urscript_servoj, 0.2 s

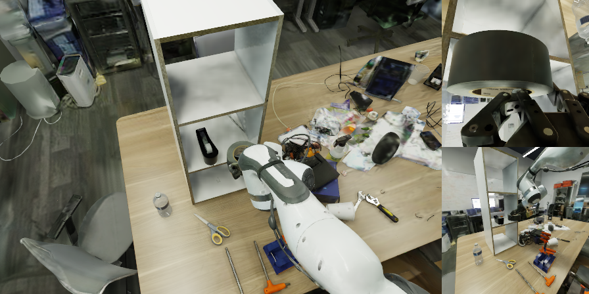R joints -2 9 4 -120 84 160 -98, 702 36 403, 69 36 -63, -45 89 3, 34. Camera 201 223 1264, 55 -15 -82, -28 -96 -1
servoj([-0.0284, 0.1530, 0.0686, -2.0858, 1.4596, 2.8007, -1.7171])
rq_move(156)

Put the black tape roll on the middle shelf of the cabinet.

servoj([-0.0167, 0.3081, 0.0640, -1.9021, 1.4191, 2.8191, -1.6919])
rq_move(255)
